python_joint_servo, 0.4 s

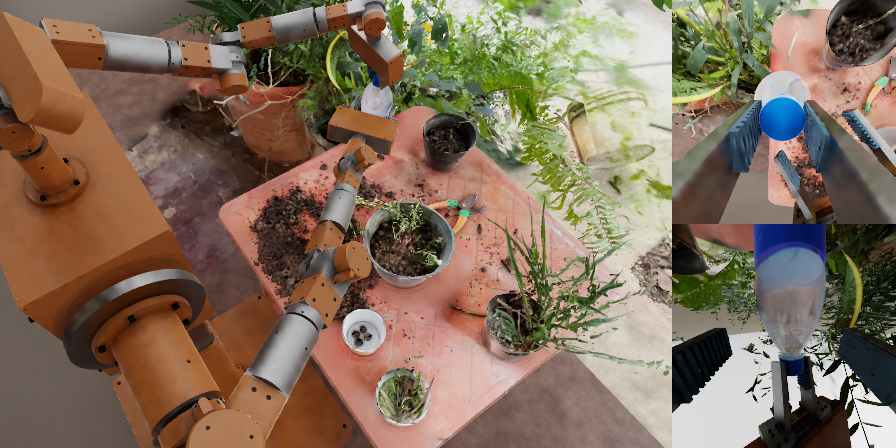R joints 158 -121 -148 -11 -7 4 -125, 691 236 243, 77 59 -23, -60 80 4, 88. L joints -151 -95 126 -46 -18 92 -30, 728 275 287, 24 9 -97, 3 -100 -9, 32. Camera 67 -482 1189, 30 43 -85, 82 -57 0
right.servo_j([2.759, -2.108, -2.581, -0.185, -0.129, 0.062, -2.189])
right.gripper.move(0.088)
left.servo_j([-2.643, -1.656, 2.204, -0.810, -0.316, 1.607, -0.516])
left.gripper.move(0.032)

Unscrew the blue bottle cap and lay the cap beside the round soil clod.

right.gripper.move(0.087)
left.servo_j([-2.602, -1.690, 2.199, -0.879, -0.237, 1.670, -0.548])
left.gripper.move(0.027)
